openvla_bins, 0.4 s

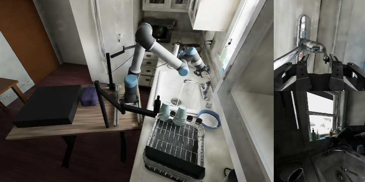R 612 -145 1196, 64 61 47, 77 -45 -46, 42. Camera 877, 0 -76 -66

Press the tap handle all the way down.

115 132 133 128 128 128 126
